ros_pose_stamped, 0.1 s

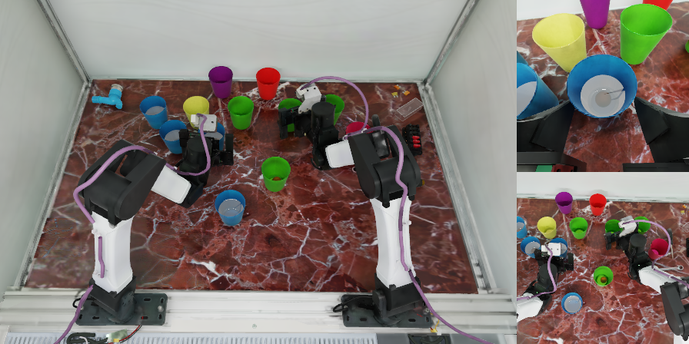R 554 -113 52, 88 38 -27, -39 92 0, 90. L 455 126 47, 95 -11 -29, -12 -99 0, 90. Camera -170 -6 923, 52 0 -86, 1 -100 1
right_pose: {position: {x: 0.5538, y: -0.1134, z: 0.0523}, orientation: {x: -0.161, y: 0.782, z: 0.120, w: 0.590}}
right_gripper: {position: 0.0901}
left_pose: {position: {x: 0.4548, y: 0.1259, z: 0.0469}, orientation: {x: 0.801, y: -0.045, z: 0.595, w: 0.036}}
left_gripper: {position: 0.0902}

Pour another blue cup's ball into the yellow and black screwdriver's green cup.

right_pose: {position: {x: 0.5583, y: -0.1075, z: 0.0506}, orientation: {x: -0.160, y: 0.781, z: 0.120, w: 0.592}}
right_gripper: {position: 0.0847}
left_pose: {position: {x: 0.4659, y: 0.1232, z: 0.0521}, orientation: {x: 0.795, y: -0.051, z: 0.603, w: 0.043}}
left_gripper: {position: 0.0854}
